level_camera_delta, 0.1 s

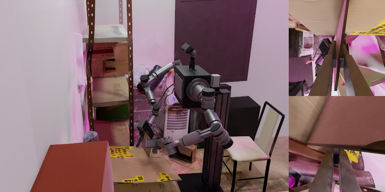R -47 948 1607, -43 41 -81, -40 -89 -23, 0. L 32 882 1487, -30 56 77, -95 -14 -27, 4. Camera 1033, 0 34 94, 100 0 0

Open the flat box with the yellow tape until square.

R500500500 L500500500500500500496
